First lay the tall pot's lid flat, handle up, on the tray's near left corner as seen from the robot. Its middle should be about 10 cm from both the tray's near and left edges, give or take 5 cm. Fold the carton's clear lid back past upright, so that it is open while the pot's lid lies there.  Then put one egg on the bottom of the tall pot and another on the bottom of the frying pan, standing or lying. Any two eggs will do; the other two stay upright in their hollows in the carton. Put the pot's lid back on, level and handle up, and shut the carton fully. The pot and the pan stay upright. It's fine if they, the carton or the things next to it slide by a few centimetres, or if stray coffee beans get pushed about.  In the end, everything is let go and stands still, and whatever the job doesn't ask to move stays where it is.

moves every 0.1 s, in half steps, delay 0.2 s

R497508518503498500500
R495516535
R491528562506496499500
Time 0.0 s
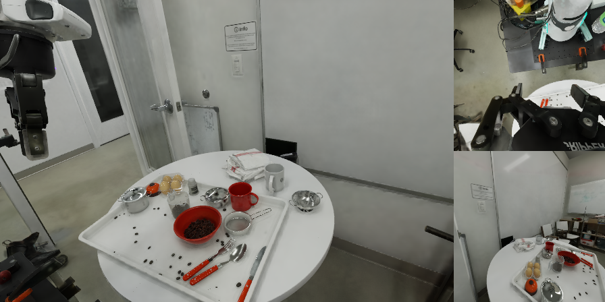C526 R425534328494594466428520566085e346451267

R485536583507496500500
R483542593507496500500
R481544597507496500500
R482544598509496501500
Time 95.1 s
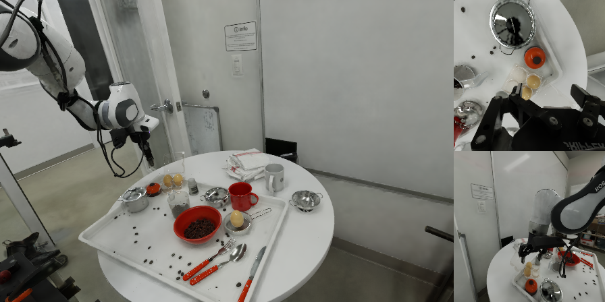C526 R405614477501599516456486589085e388491366

R530516585516534502500
R532518589516536502500
R532518594518536503500
R528516588516534502500
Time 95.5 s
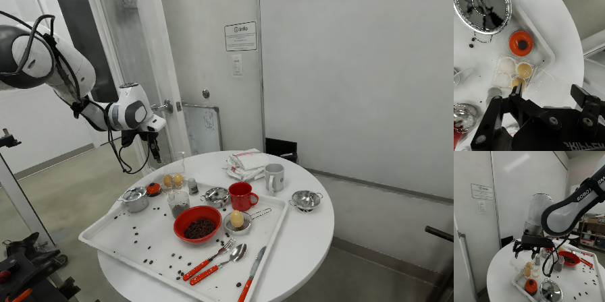C526 R411616488503597523470479593085e389500370

R526516585516530502500
R520514575513528502500
R515512569512524501500
R510510559509522501500
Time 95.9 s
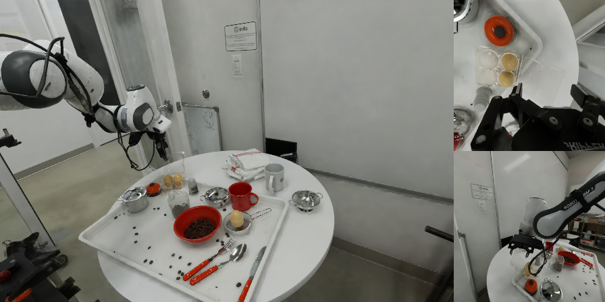C526 R417617498506595530483471594085e390511372

R504508550506518502500
R495506538504514501500
R491504533503512502500
R489504529503510502500
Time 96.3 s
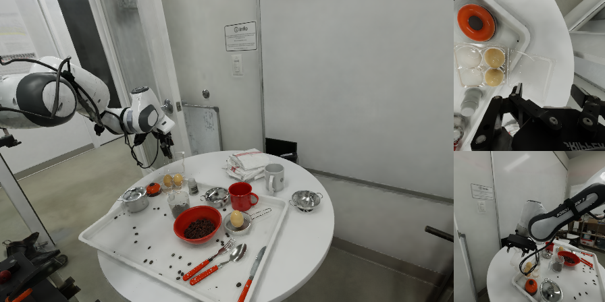C526 R421618504509594534491467594085e390520373

R490502527503510502500
R493504527503510502500
R493504527502512501500
R489504522502510501500
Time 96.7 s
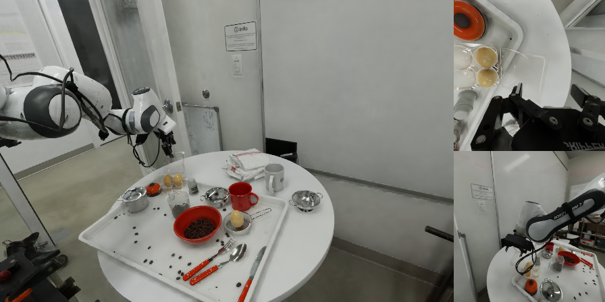C526 R422619507510593535494465594085e390527373

R485502518502506501500e490554497
R479502512
R480500508
R479498505
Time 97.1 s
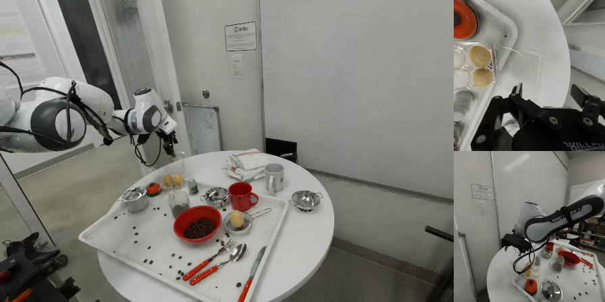C526 R424619509511593536497464593085e390533373

R479498505
R480500503
R486500502
R494502501
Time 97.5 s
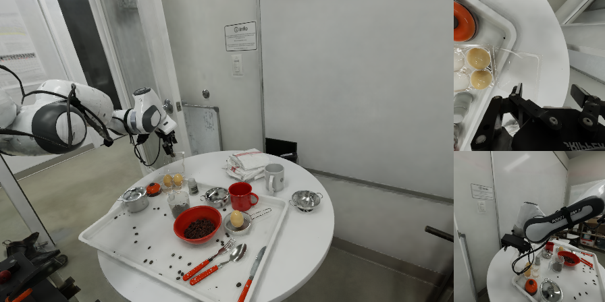C526 R422619510510593536498464593085e389535373

hold
R506502499
R506500499
hold
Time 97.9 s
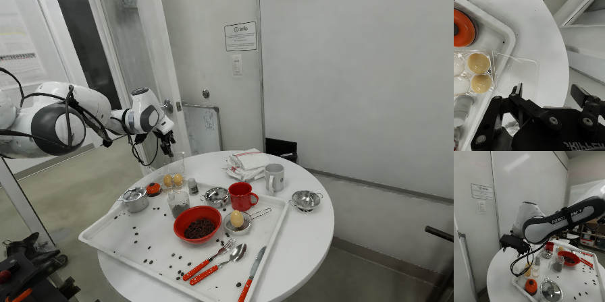C526 R421619510511593535498465594085e388536373

hold
hold
hold
hold
hold
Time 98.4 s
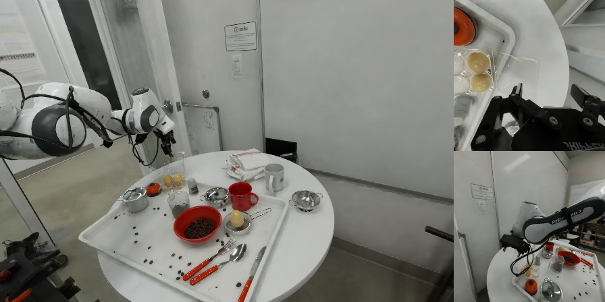C526 R421619510511593535498465593085e388536373

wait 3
R498508496
R497516493
R499522492
R498528489499500502500
R499528492
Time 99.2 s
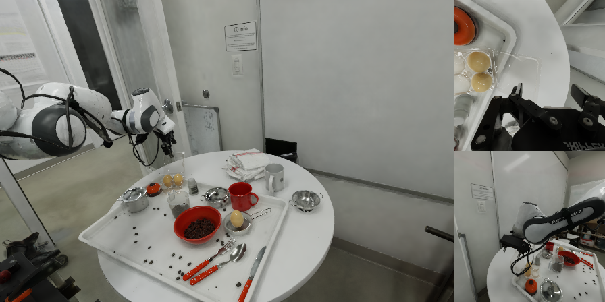C526 R421620509511593535498465594085e389536373

R499530492
R499528492500498500500
R500528493
R499528494
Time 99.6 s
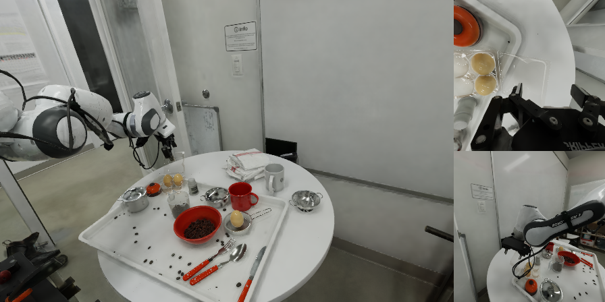C526 R421624507510594533499467594085e389537373

R501528496
R501528496503498500500
R502528494
R502526494503496500500
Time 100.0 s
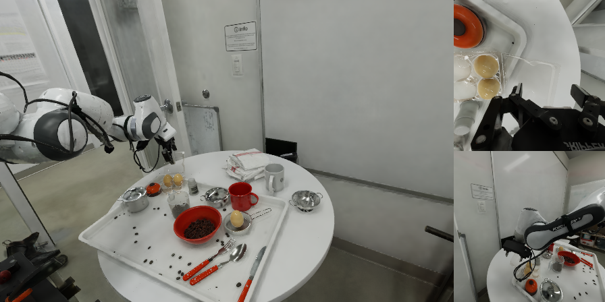C526 R421628506510594532499468595085e389539372

R501526496e502514497
R500520497e502512497
R500518497501496498500e502512497
R500518497e502514497
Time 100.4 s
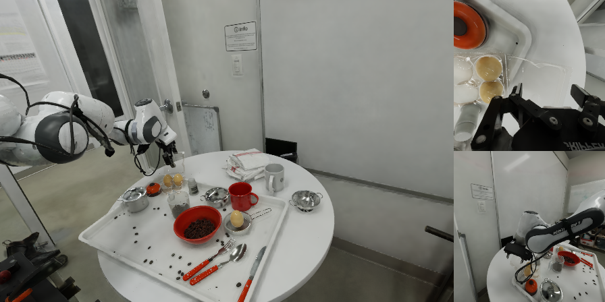C526 R421631505510594531499469595085e389540372

R501516498
R503518500
R503518500
R504516501502494497500
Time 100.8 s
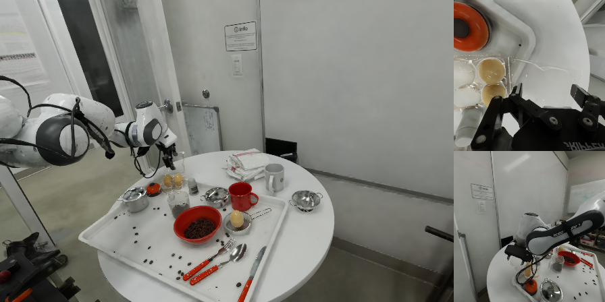C526 R421634503509595531499469595085e389541372

R505510503502494497500e501520496
R505506506502494497500
R504502505502496497500
R502502504e501504498
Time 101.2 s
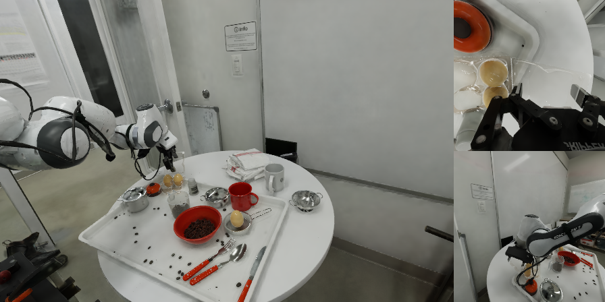C526 R421636503509595530499469595085e389543371

R503500502e500498500
R503500502
R503500502
hold
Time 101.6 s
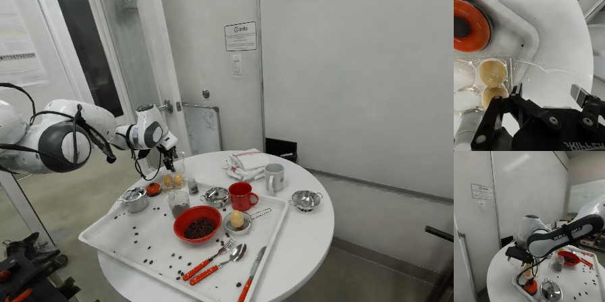C526 R421636503509595531499469595085e389545371

hold
hold
hold
hold
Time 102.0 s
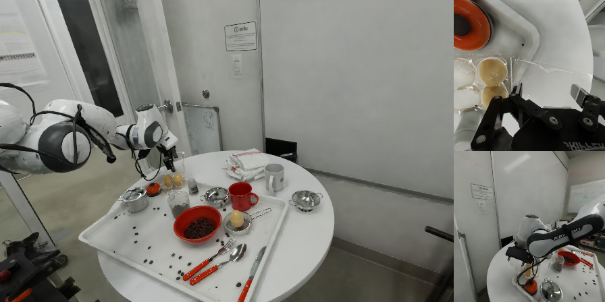C526 R421636503510595531497469595085e389545371

hold
hold
hold
hold
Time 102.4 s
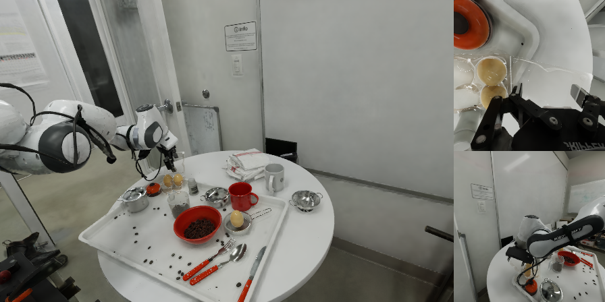C526 R421636503510594531497469595085e389545371

hold
R499494487492500501500
R498488474483502500500
R498474457473502500500
R498458447466504500500e500430514
R497440434460506501500
R495432423456508503500
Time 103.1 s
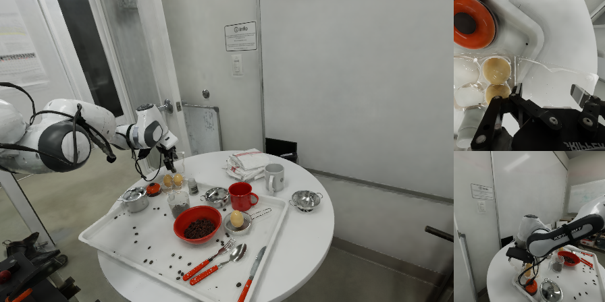C526 R422635500510596525496475597085e389543371

R493428409452508505500
R492428397449508506500
R492438387449508506500
R493448382452508505500
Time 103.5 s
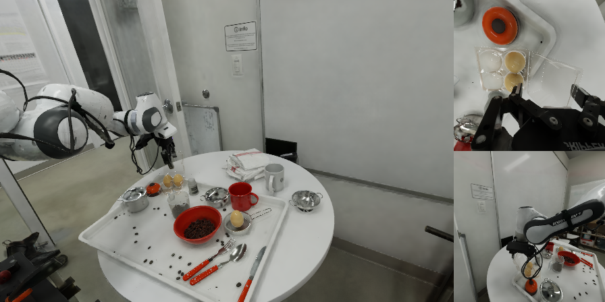C526 R422627491509599506498494600085e389535373

R495462403463506503500
R498478398468506504500
R500488390470506504500
R500490397473506503500
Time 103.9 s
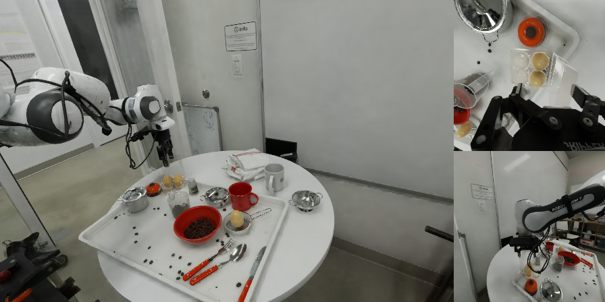C526 R421622480506599489499511599085e390526373

R500500392472504505500
R500508390469504505500
R500506407475502504500
R501514420475502504500
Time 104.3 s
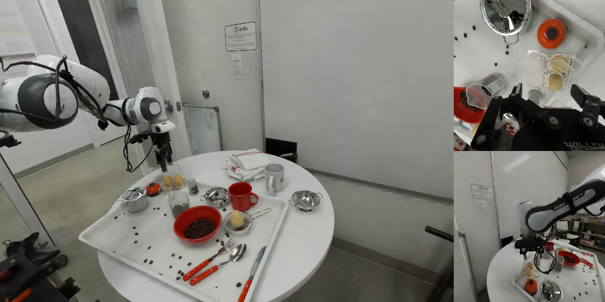C526 R421625469503598479500521598085e390520373

R501518432475502504500
R502520442478502504500
R503528458482500504500
R506520475489500502500
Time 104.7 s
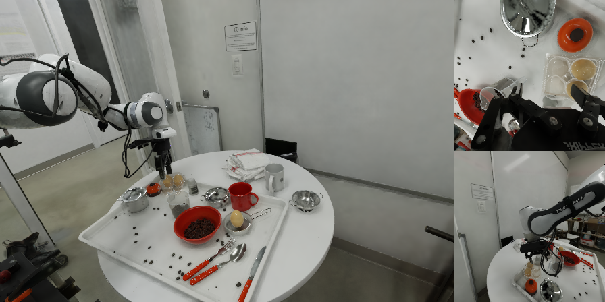C526 R421629460501595469500531595085e391519373

R505510486492500501500
R506484492494502501500
R504468491
R503444495
